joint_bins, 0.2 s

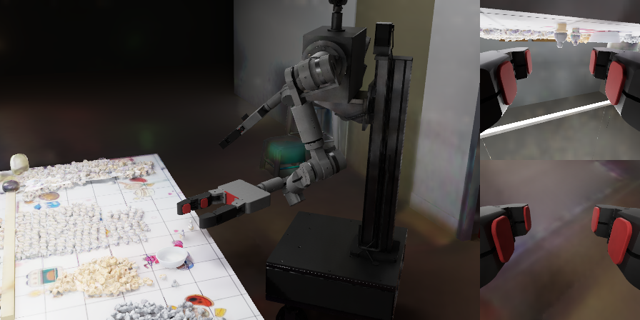R joints 104 -88 70 88 -13 -56 -158, 701 -420 -40, 74 -3 -68, 1 -100 5, 106. L joints -68 -89 142 -69 89 116 49, 402 630 53, 48 88 -2, -88 48 3, 106. Torso joints 506. Base. Head 52 37. Camera -339 2123 855, 33 -88 -34, -93 -36 0

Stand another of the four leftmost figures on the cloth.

128 128 128 128 128 128 128 255 131 132 132 100 131 131 138 255 128 128 128 128 128 128
